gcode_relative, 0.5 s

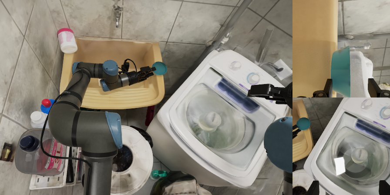R 607 -264 1310, 41 2 -91, 6 -100 0, 88. L 904 65 856, 64 -77 -3, -3 -6 100, 57. Camera 285 91 1721, 45 -3 -89, 24 -96 15

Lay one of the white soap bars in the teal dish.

T2 G91 G1 X-14.1 Y3.3 Z15.1 A0.0 B0.0 C0.0 S56.4
